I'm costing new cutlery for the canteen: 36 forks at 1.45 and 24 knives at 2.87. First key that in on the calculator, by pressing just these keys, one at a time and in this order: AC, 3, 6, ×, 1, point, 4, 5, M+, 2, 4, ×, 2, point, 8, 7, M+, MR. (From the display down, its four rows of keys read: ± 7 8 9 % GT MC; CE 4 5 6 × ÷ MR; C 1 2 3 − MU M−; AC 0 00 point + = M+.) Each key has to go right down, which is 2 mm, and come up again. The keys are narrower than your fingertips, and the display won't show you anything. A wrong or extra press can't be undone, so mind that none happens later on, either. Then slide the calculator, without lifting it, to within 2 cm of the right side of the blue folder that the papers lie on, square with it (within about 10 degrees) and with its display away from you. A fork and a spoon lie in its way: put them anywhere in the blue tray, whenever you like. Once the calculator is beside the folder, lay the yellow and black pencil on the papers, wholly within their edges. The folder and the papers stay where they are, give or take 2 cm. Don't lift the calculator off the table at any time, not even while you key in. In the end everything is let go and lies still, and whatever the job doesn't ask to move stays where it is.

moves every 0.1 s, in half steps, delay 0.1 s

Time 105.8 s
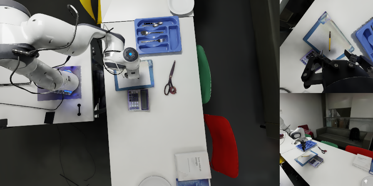C586 R491753307500600500560500580087e399614306

done
